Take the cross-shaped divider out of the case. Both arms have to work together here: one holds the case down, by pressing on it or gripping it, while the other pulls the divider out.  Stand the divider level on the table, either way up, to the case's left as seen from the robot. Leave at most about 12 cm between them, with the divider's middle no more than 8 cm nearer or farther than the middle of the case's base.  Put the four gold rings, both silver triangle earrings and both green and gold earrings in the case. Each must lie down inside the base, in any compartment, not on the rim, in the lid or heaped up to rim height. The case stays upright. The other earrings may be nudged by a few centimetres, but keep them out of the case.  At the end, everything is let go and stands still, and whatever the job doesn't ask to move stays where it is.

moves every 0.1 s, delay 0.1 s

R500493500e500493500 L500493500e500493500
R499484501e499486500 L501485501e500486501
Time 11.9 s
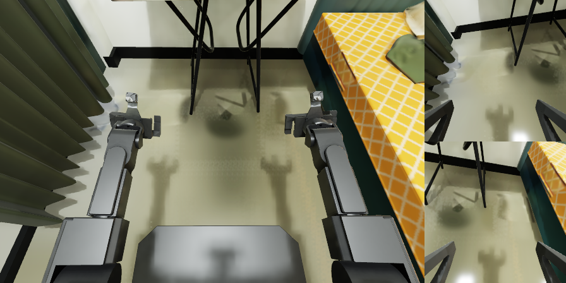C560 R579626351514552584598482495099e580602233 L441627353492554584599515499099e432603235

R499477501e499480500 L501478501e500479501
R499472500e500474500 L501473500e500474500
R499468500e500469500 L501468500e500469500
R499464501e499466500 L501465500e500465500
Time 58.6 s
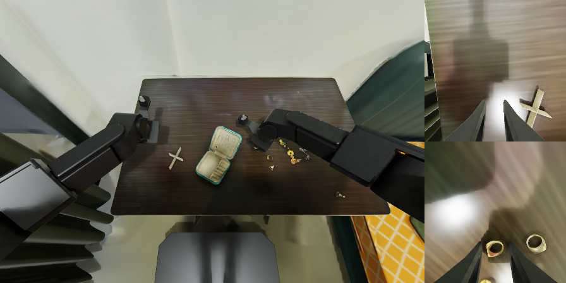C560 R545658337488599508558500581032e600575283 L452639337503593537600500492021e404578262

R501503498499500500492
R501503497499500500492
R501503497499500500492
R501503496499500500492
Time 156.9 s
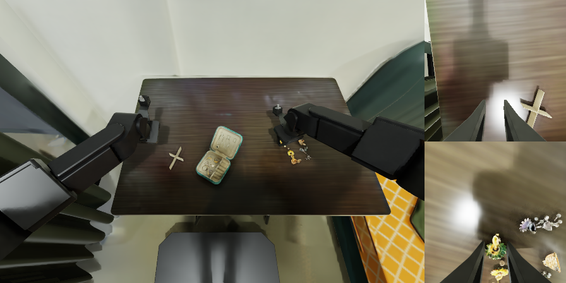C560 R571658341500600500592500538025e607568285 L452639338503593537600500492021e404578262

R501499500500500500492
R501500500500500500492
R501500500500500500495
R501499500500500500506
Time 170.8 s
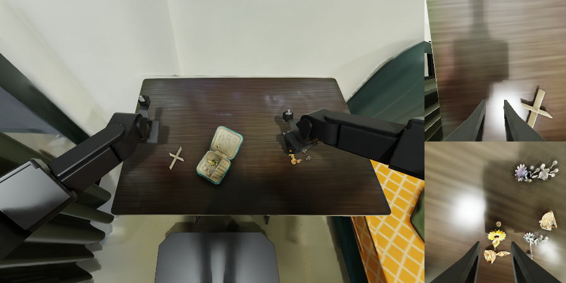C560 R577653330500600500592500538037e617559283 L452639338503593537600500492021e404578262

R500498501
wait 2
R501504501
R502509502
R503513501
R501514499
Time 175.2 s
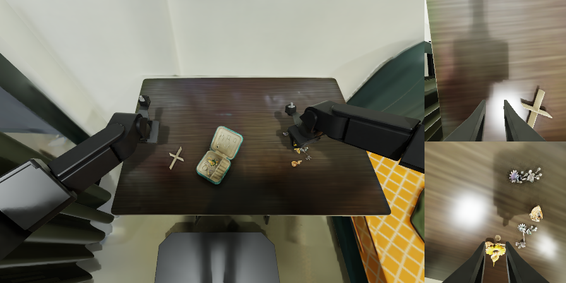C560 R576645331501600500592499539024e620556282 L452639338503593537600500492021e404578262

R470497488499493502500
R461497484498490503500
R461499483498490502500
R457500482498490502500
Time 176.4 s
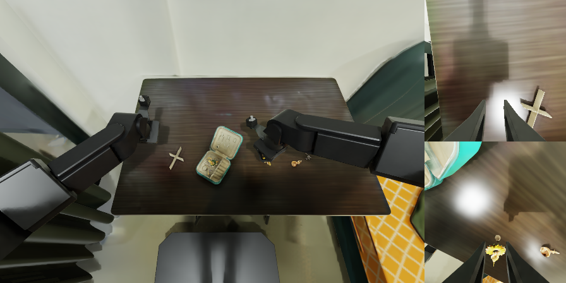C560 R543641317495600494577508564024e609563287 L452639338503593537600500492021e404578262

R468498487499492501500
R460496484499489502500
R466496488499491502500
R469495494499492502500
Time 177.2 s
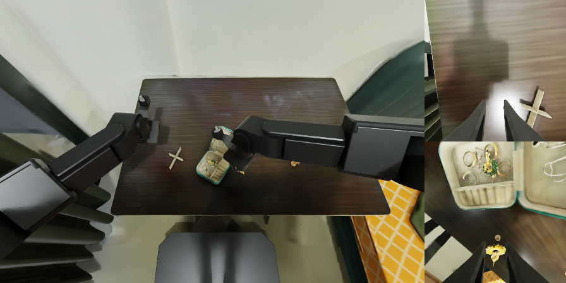C560 R519639309492599490560513579024e595565295 L452639338503593537600500492021e404578262

R473495513499492500500
R466493518499491500500
R471492513500494501500e470486520
R474499513500498499500e470488517
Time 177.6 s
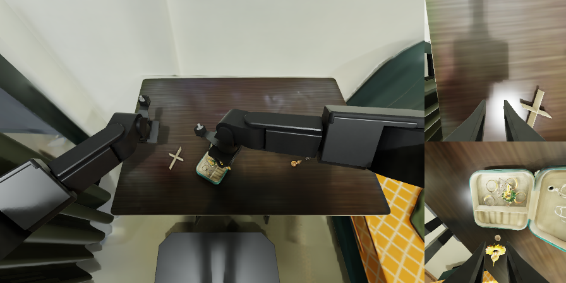C560 R507637311490599486551517584024e585564299 L452639338503593537600500492021e404578262

R478505514500498497500
R473506514
R479500508
R492506506
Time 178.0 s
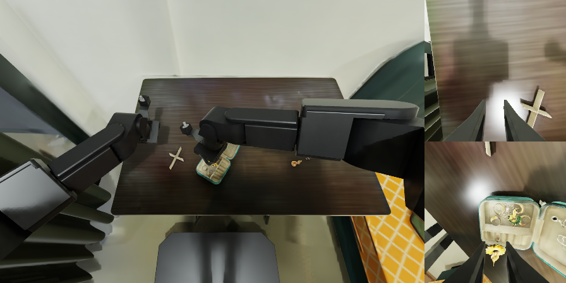C560 R499639313492599486550516585024e576563302 L452639338503593537600500492021e404578262

R500512505
R502516503
R501514501e492498502
R498513497e491499502
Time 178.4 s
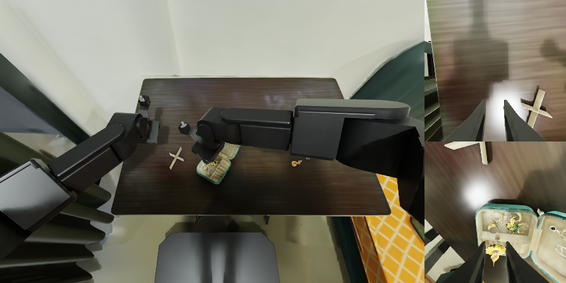C560 R500643316492599488551515585024e574564303 L452639338503593537600500492021e404578262

R497511496
R497508499
R498510497
R498511496
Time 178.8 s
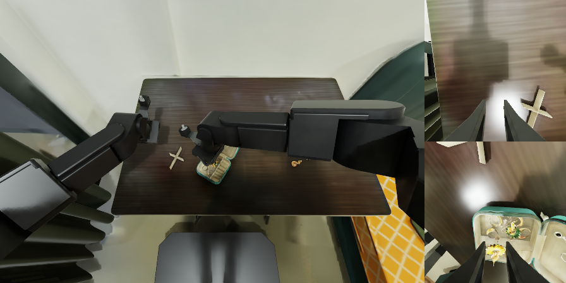C560 R500646315492599487551515585024e572564302 L452639338503593537600500492021e404578262

R497509497
R497505498
R497503499
R498503498
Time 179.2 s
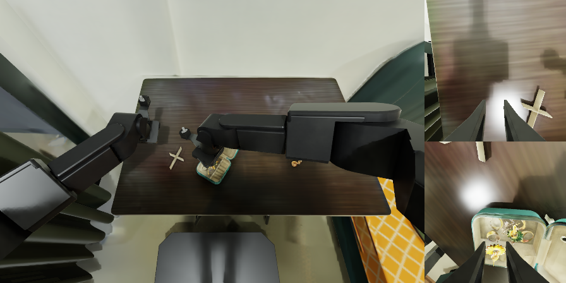C560 R500647315492599487551515585024e571565302 L452639338503593537600500492021e404578262

R497502498
R497502498
R498501499
hold
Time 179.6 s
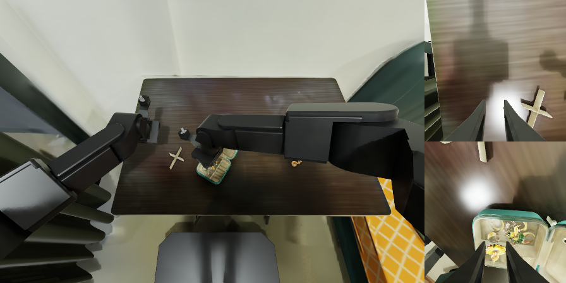C560 R499648314493599487551515585024e571565302 L452639338503593537600500492021e404578262

hold
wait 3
R499504499
R499507499
R499506498
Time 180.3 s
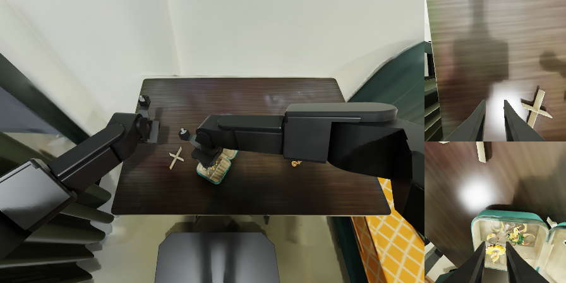C560 R499649315493599487551515585024e570565302 L452639338503593537600500492021e404578262

R500507497
R499507498
R500507498
R499506497
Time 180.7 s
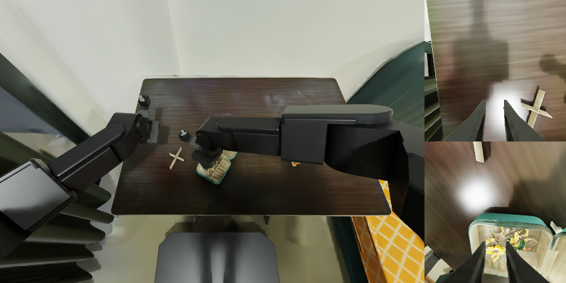C560 R499651314493599487551515585024e569566302 L452639338503593537600500492021e404578262

R500506498
R500505498
R500504498
R500502498500499500514
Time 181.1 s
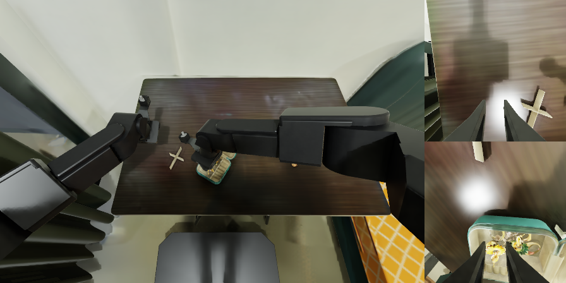C560 R499653314492599486551516585024e568567301 L452639338503593537600500492021e404578262

R500502498500499500508
R500501498
hold
hold
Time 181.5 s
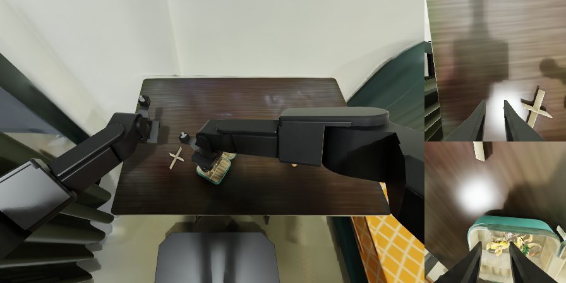C560 R499653314492599486551516585033e568567301 L452639338503593537600500492021e404578262

hold
hold
hold
hold
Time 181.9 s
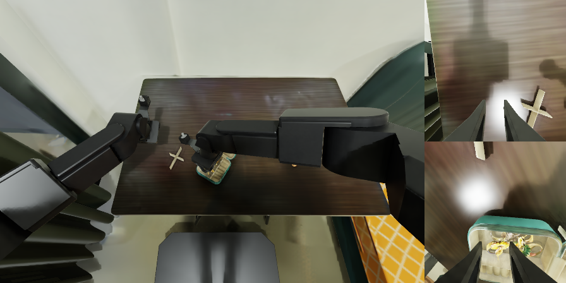C560 R499653313492599486550516585033e570567301 L452639338503593537600500492021e404578262

hold
R501492502501499502500
R502484504501498503500
R506473503502499503500
R513465503
R520464500505503498509
R521469497507505497509
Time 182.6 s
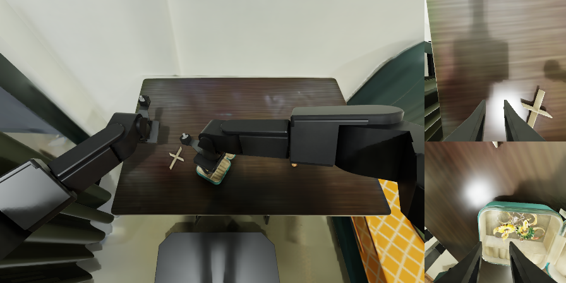C560 R504645311494599488552513585035e575565301 L452639338503593537600500492021e404578262

R517476490506502498506
R510484494504500500500
R510488496503500499509
R513489498504502498509
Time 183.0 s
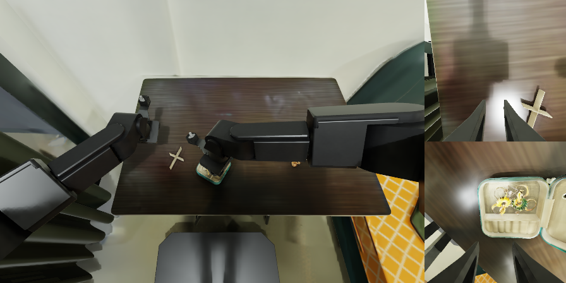C560 R508640307496600494555507583044e582564301 L452639338503593537600500492021e404578262

R514489497503502498506
R513490498
R510491500502501499500
R510492501503501499500e505487506
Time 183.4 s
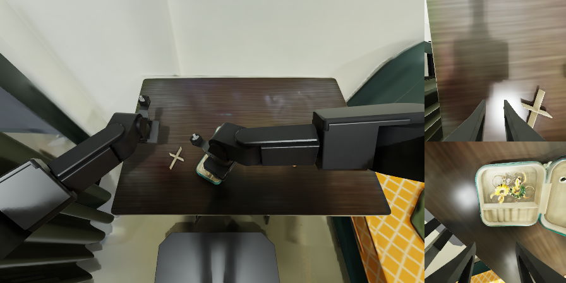C560 R511638305498600496557504582049e584563300 L452639338503593537600500492021e404578262

R510493500503501499500e504485507
R511491501
R510490502502501499500
R508492503
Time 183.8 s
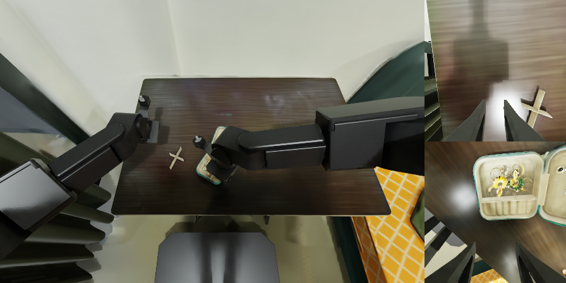C560 R514637303500600499558501582049e585561301 L452639338503593537600500492021e404578262

R505493504
R504493507
R504494508
R504494508
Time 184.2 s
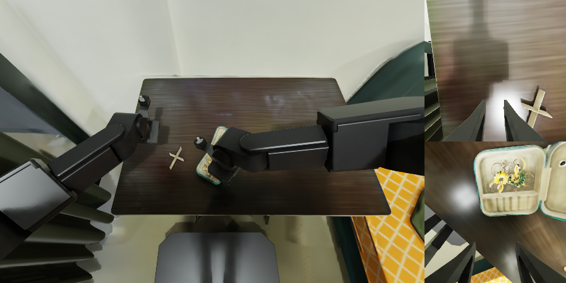C560 R514637302500600499558501582049e585561301 L452639338503593537600500492021e404578262

R503495506
R502497502
hold
hold
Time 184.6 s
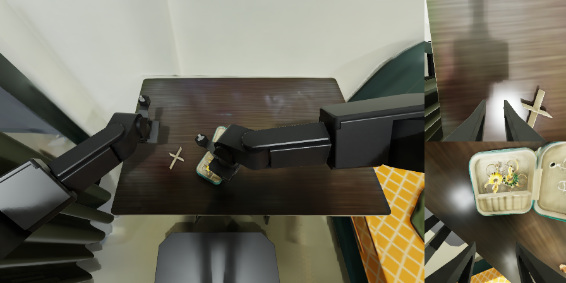C560 R515636304500600500558500582049e586559302 L452639338503593537600500492021e404578262

hold
hold
hold
hold
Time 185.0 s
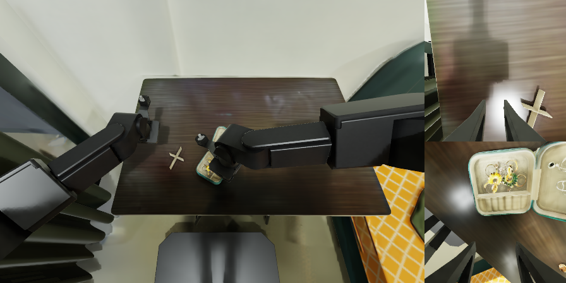C560 R515636304500600500558500582049e586559302 L452639338503593537600500492021e404578262

hold
hold
hold
hold
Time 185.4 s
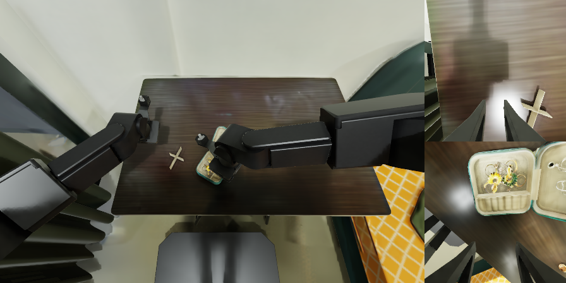C560 R515636304500600500558500582049e586559302 L452639338503593537600500492021e404578262

hold
hold
hold
hold
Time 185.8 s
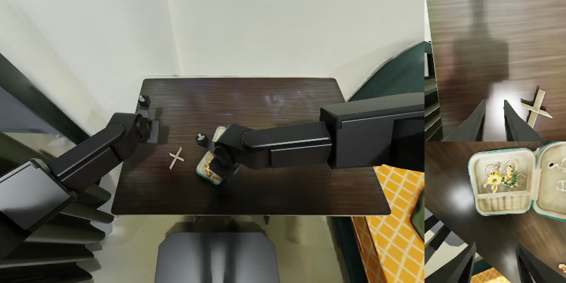C560 R515636304500600500558500582049e586559302 L452639338503593537600500492021e404578262

done
